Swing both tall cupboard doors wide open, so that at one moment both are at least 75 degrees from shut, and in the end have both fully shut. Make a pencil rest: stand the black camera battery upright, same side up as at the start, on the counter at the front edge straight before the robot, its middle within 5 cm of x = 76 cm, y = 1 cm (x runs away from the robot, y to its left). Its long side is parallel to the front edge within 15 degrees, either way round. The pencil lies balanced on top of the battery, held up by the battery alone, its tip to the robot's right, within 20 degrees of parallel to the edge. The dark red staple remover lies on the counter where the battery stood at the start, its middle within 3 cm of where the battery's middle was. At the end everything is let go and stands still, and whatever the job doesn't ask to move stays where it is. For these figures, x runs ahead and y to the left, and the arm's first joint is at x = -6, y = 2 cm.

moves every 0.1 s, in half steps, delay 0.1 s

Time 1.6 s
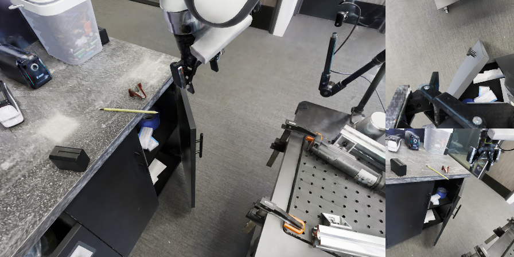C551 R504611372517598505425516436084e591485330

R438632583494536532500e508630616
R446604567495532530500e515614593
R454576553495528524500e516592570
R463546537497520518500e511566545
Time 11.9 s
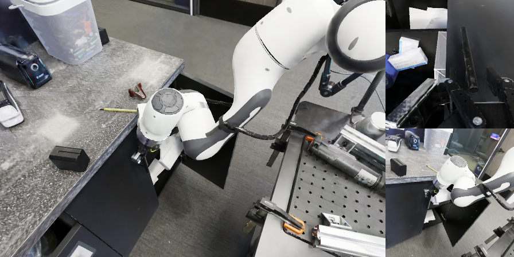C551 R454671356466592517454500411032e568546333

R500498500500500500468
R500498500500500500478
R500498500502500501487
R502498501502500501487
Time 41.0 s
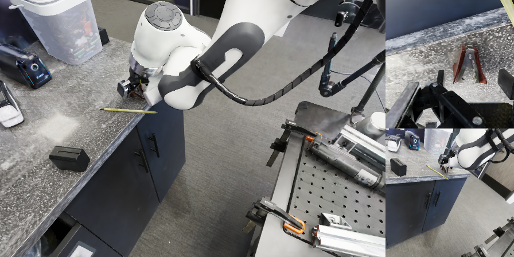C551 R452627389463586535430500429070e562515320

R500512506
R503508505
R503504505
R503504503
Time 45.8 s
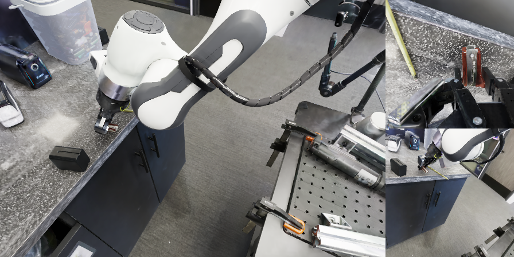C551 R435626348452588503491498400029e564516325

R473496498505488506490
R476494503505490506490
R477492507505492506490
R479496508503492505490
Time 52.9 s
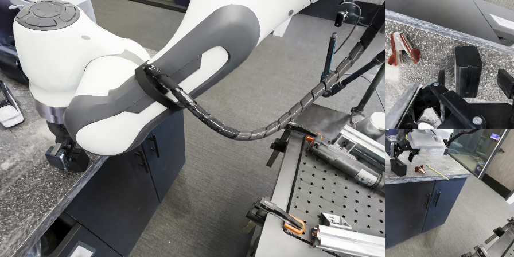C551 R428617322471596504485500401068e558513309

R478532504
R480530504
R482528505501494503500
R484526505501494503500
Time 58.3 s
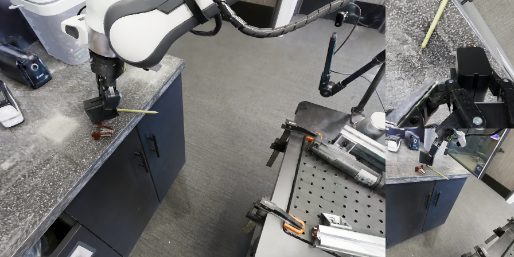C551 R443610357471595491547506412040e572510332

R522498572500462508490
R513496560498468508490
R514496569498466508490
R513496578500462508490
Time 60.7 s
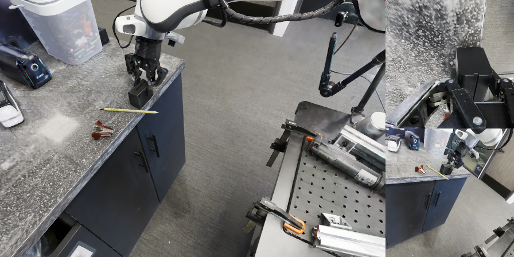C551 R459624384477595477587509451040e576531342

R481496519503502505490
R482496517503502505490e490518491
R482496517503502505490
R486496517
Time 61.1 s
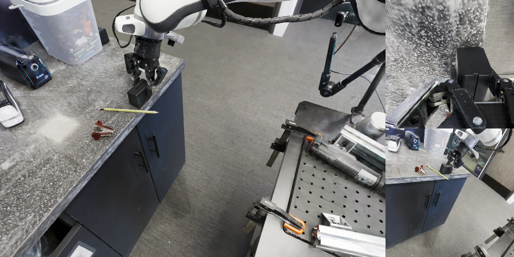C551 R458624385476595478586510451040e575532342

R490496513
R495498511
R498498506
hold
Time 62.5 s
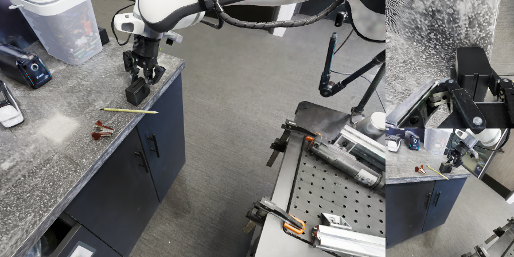C551 R456624387475594479586512450040e574534341

R503498497500500500520
R503498497500500500520
R503498497500498500513
R505502497
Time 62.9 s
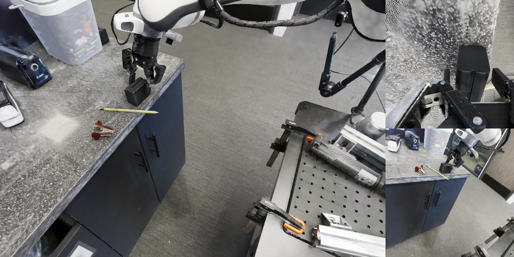C551 R456623387474594479586512450060e574534341

R504504499
R504504501
R503502503
hold
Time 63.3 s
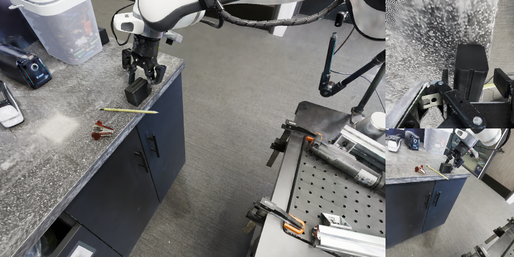C551 R457624386475594478586512451060e575534341

hold
hold
hold
R498472499
R498444499
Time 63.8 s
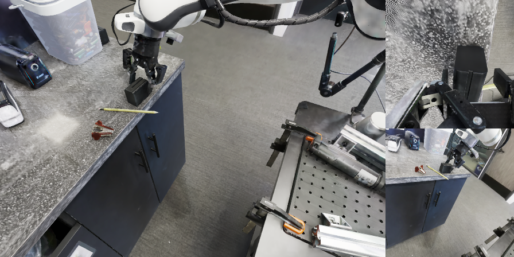C551 R457623387475594479586512451060e575532341

R493420487498512499500
R489404474496522499500
R483430455494538498500
R479460441494548498500
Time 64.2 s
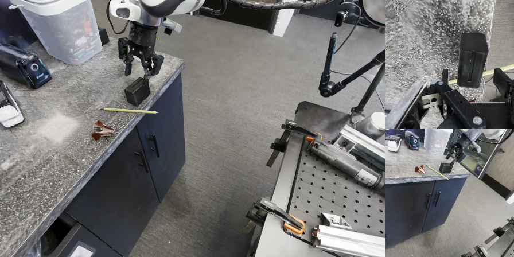C551 R454611385472594480583513445060e576526342

R477492432492556498500
R478512430492558498500
R478516437494560498510
R477512440494560498510
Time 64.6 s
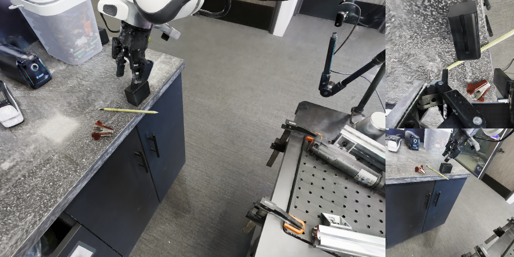C551 R449611374467593484563509423066e577517341

R475506440494560500507
R471502439495560503500
R469500438494560505500
R469500438494560506500
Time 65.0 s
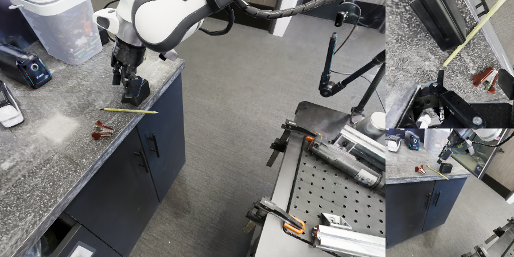C551 R446613366463592490542507409070e576513338

R467500437493560508500
R467498437493558510500
R475494452496542507500
R476494455496538507500
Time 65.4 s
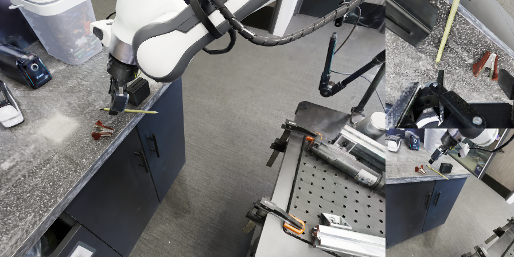C551 R442615358457590497516505401070e572509332

R477492459496536507500
R475494459495534509500
R478494462496526507500
R478494462498522506500
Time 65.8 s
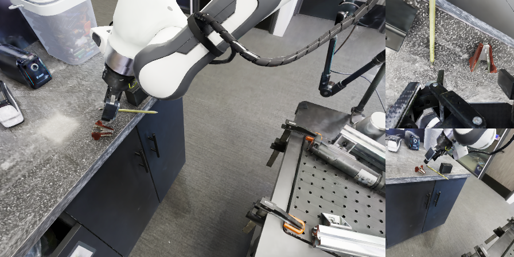C551 R440615355454589502500503400070e570507328

R480494464498520506500
R480494464498520506500
R478496462496518505500
R478496462496518505500
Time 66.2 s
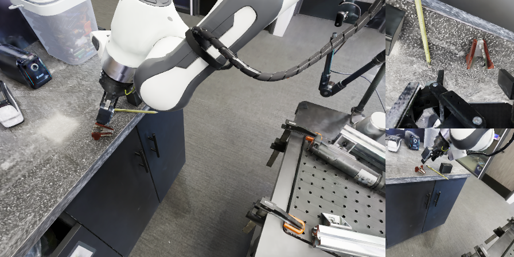C551 R438615353453588506491501400070e568506324

R478496462496516505500
R482496465498514506500
R483496467499508504500
R486496471
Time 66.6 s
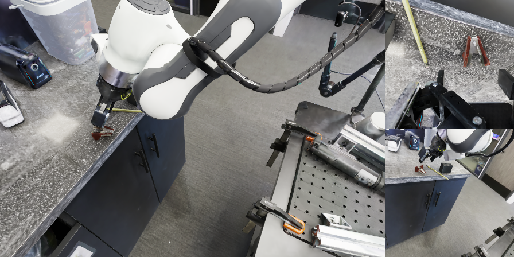C551 R437616351451587508484500401070e566506321

R487496473
R489496476
R487496473
R489498476
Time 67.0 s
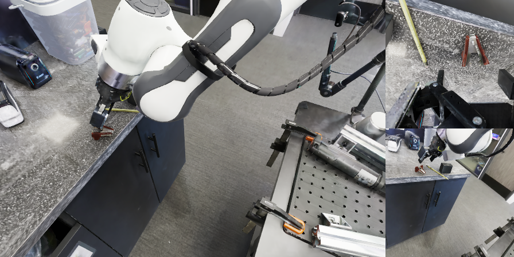C551 R436615349451587508483500401070e566506320

R491498482
R496500492
hold
R500500506
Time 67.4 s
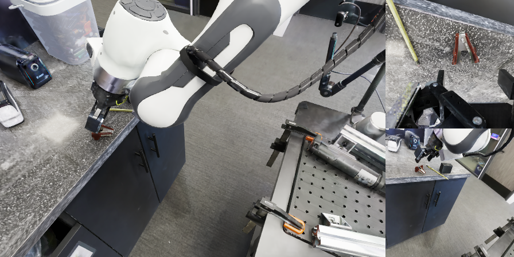C551 R436615347451587508483500401070e565505319

R501500504
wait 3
R492522500500494500500
R487540500500490500500
R483554501500488500500
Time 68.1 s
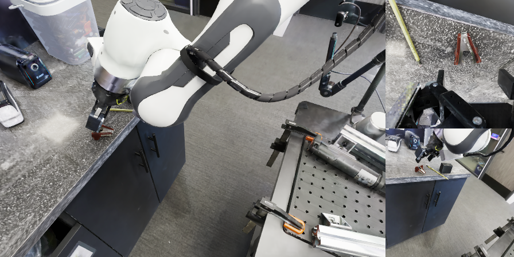C551 R436616347451587508484500401070e565507319

R480550502500488500500
R474548504499488502500
R469542507499486504500
R469538507501486504500
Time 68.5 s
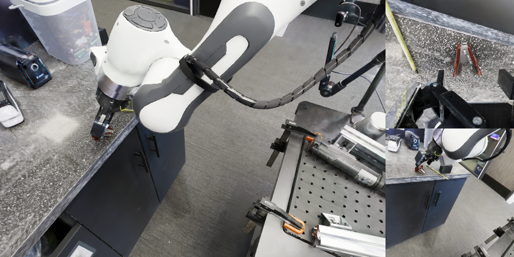C551 R436621347452587506487500401070e564510320

R470536508501488503500
R472534508501490503500
R473532506501490503500
R473530506499490502500
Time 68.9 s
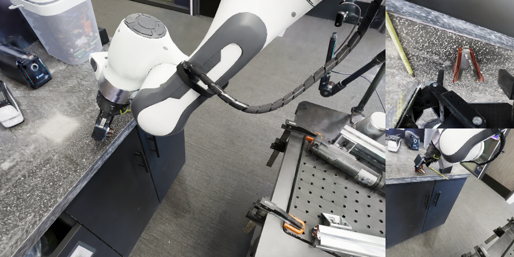C551 R435625347451587505490500401070e563514322

R475530507499490502500
R477526507499490502500
R481520509500492500500
R482516509500494500500
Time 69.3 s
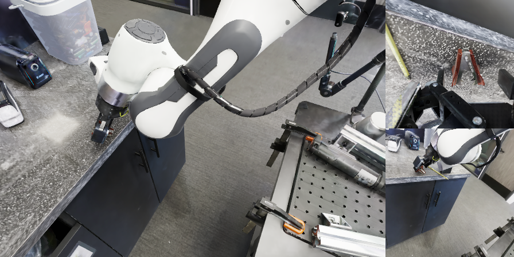C551 R433627347450587504492499400070e563517322

R485514508
R486512506
R487512507
R487510507
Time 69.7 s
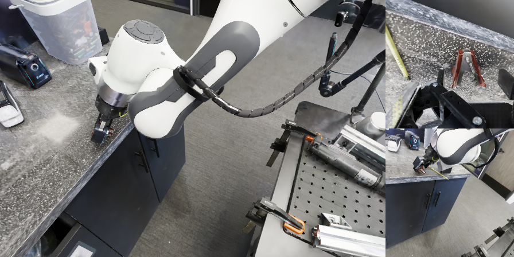C551 R433628347451587503493499400070e563518323

R489506509
R491500508
R492498504
R496496499
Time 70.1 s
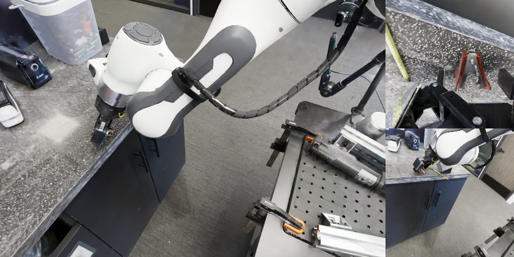C551 R431629348450587502494499400070e563521324

R499496497
R501498496
R503498497
R503498497
R503498497
R503498497
R504498499
R504498499
R504498499
R504500499
R504500499501500498460
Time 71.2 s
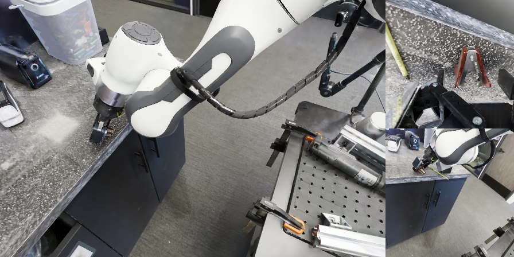C551 R431629348450587502494499400068e562522323

R504498499501500498460
R504498501503500499460
R504498501502500501460
R504498501502500501460
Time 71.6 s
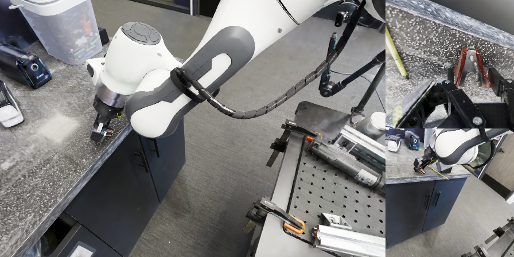C551 R431629348450587502494499400033e562521323

R506500502500500500463
R506500502500500500470
R504502501500500500470
R504502501500500500470
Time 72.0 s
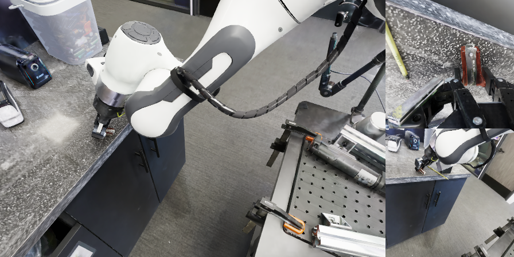C551 R431629348450587502495500400030e562521323

hold
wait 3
R494478492
R489454482500502500490
R475452459500504500490
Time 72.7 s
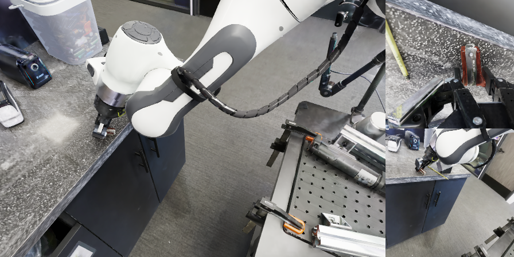C551 R431627347450587503495500400030e562519322

R462456434500506500490
R453468414498508499490
R465482432499508497490
R461490436499508497490
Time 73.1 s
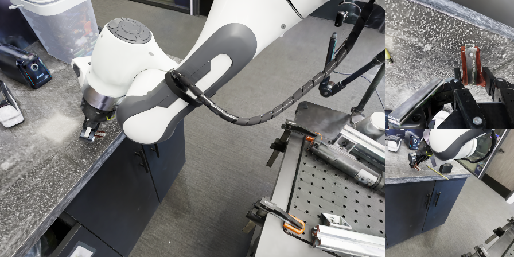C551 R426623336450586503494500400030e560517317

R459492443499510497490
R454490446498510499490
R453490448498510499490
R457502457498508499490
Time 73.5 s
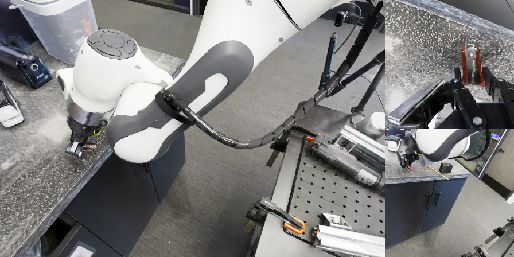C551 R423622328450587505491501400030e557517311

R463516470498508499490
R466524481497508501490
R469530486497506501490
R469528490497506501490
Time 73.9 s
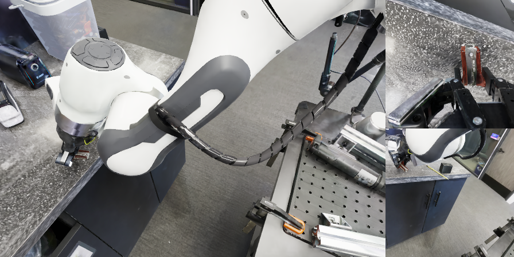C551 R421624325451587506490502400030e556519308

R471526493497506503490
R471524493497506503490
R473524494495504503490
R473522494497504503490
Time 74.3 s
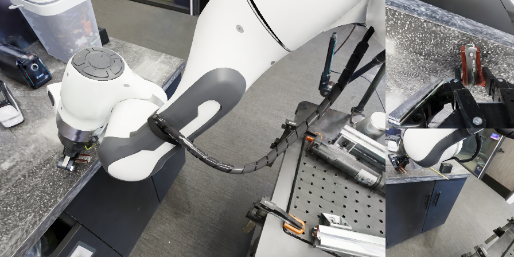C551 R421626324452587506490502401029e555521307

R472518495497504503490
R473512494497504503490
R473508494497504503490
R475506494497504503490
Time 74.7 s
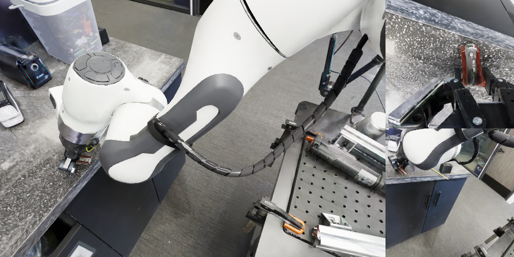C551 R421628324452587506490502401029e555523307

R475506494497504503490
R476506495497504503490
R476502497
R479498500
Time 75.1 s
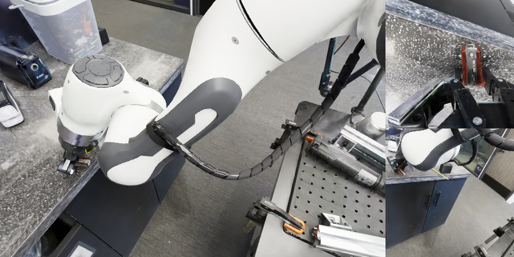C551 R420629323451587506489501401029e555524307

R483498501
R487498502
R491498503
R494498505
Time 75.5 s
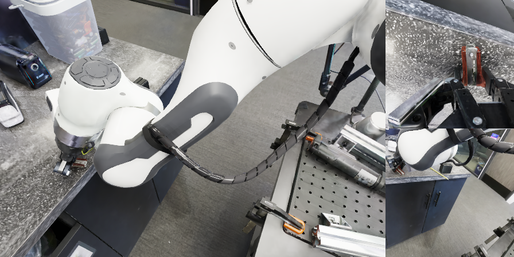C551 R418629323451587506488500401029e554526306

R497498503
hold
hold
hold
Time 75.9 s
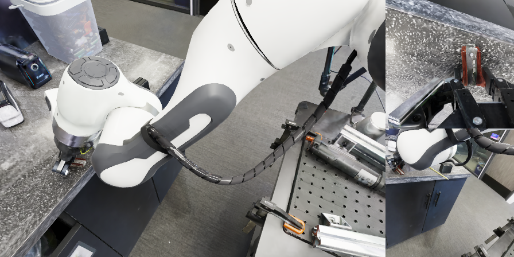C551 R418629323450587506488500401029e554527306

hold
R502498501500500500538
R502498501500500500538
R502498501500500500538
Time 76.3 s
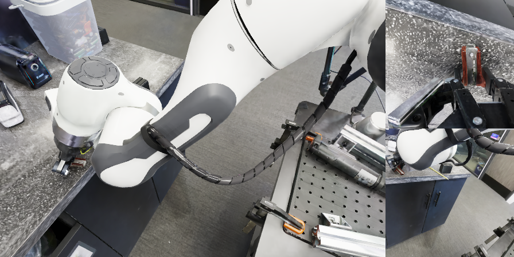C551 R418629324451587506488500401038e554527306

R500496500500500500529
R499496497500500500521
R498494499500500500512
R498494499
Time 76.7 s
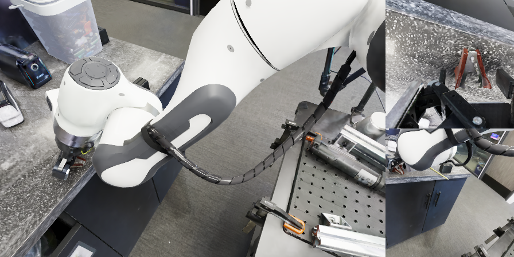C551 R418629324451587506488500401068e554527306

R500494500
R500494500
R500496500
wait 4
R503472499
R502446501
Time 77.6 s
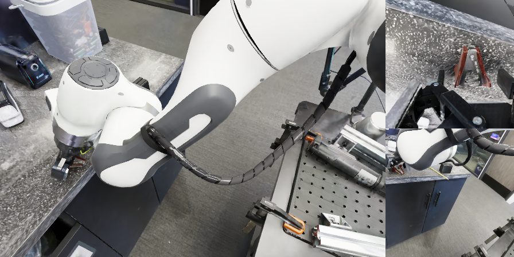C551 R417628324450587506488500401068e554526306

R527428521
R555422540497498495500
R581446555497498491500
R600468563497496489500
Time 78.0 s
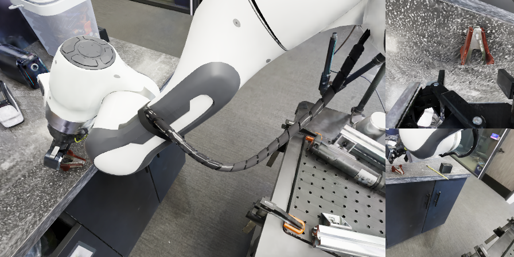C551 R420618331451587508485500401068e557518309

R604486556497492489500
R605496547497490491500
R600496542498490493500
R595492538497490495500
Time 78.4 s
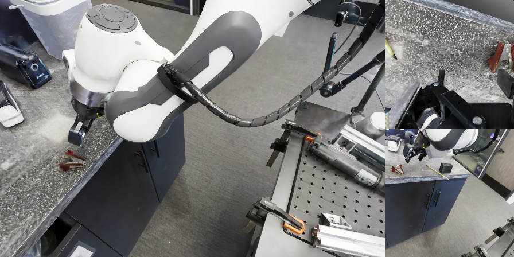C551 R431617341455589507485501401068e562510315

R592488539497488495482
R591486539497488497482
R588484540499488497486
R587484542499490497495
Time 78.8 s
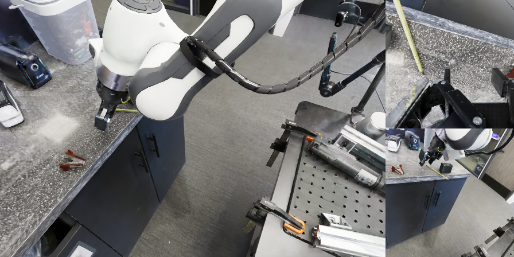C551 R443617351459591506486500401050e567504321

R586484539499490497500
R584484539499490497500
R581484536499490497500
R574484531498490499500
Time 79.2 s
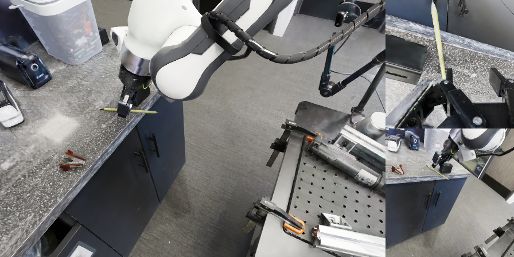C551 R454617361461592506486500401049e573499327

R566484523498490499500
R554484515498490499500
R544486505500490500500
R534492498500490500500
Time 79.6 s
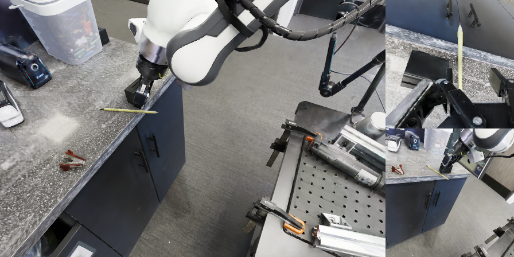C551 R463616368463593505486500401049e578497331

R527498494500490500500
R522500490500490500500
R519502491499490502500
R519502493499490502500
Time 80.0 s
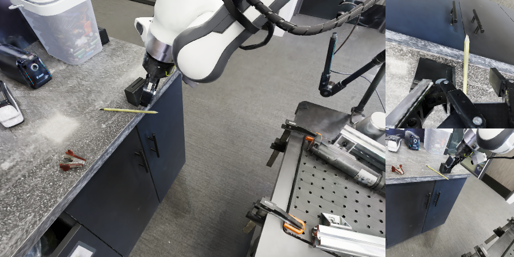C551 R465618369464593505487500401049e580496332

R516502495499490502500
R514502494499492502500
R509500490499492502500
R504498487499492504500
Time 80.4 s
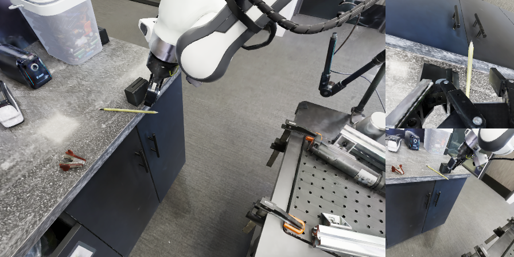C551 R467619371465593505487500401049e580496332

R502496486499490504500
R500496485501490504500
R500496485501492504500
R500496485499492504500
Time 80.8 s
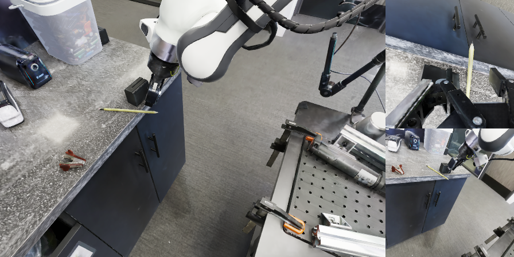C551 R467619370465593504488500401049e581496333

R500494487499494504500
R500494494
R501494498
hold
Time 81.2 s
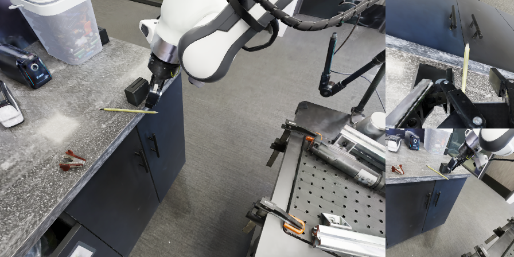C551 R467618369463593503491499400049e581496333

hold
hold
hold
hold
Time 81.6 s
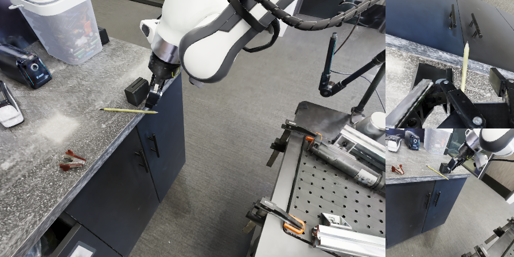C551 R467618369463593503491499400049e582496333

hold
hold
hold
hold
R493524502500500500514
